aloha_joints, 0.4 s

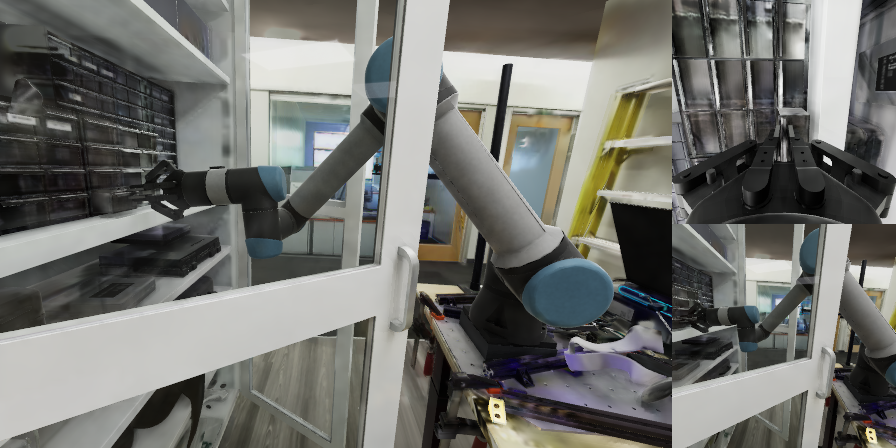R joints -191 -48 96 -220 -75 88, 818 42 47, 99 7 -13, -13 0 -99, 8. Camera 381 585 121, 4 -98 -20, -100 -5 6
[-3.337, -0.845, 1.679, -3.844, -1.304, 1.540, 0.09]

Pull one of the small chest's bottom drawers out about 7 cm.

[-3.352, -0.894, 1.776, -3.892, -1.285, 1.537, 0.00]
